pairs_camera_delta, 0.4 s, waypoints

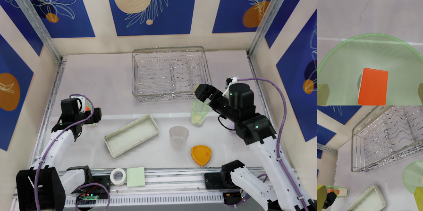R 182 -41 792, -39 -42 82, 74 38 55, 93. L -339 33 984, -4 -24 97, 100 -9 2, 93. Camera 968, -2 -50 -86

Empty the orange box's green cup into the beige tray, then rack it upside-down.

R: position x=-64 y=-26 z=+16 rotation rx=+4.9 ry=-25.2 rz=+17.5 | L: position x=+0 y=-3 z=+6 rotation rx=+0.3 ry=+0.0 rz=+0.0 grip=-3
